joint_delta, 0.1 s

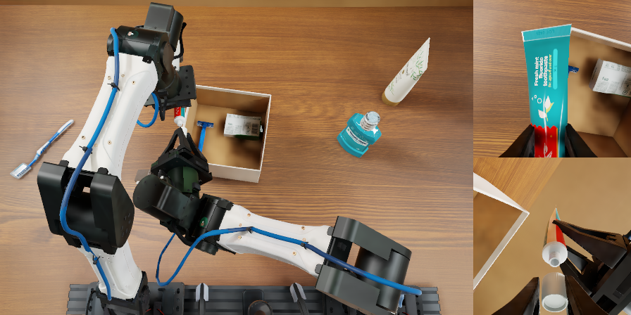R joints 70 111 72 5 57 -95, 306 147 195, 95 11 -30, 18 59 79, 18. L joints -12 111 102 -72 3 -18, 394 161 171, 14 -9 -99, 13 -99 10, 21. Camera 31 37 927, 30 0 -95, 1 -100 0

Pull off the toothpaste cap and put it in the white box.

R493487488482486539487 L510474450538486513489
